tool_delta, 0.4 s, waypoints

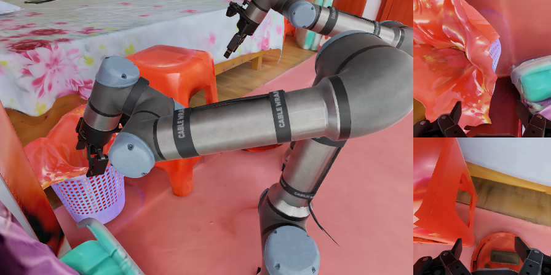R 93 330 1109, -46 87 19, 38 0 92, 87. L -323 453 554, -49 86 13, 49 39 -78, 88. Camera 761, 0 56 83, 100 0 0

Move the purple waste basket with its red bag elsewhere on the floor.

L504496592500500507500
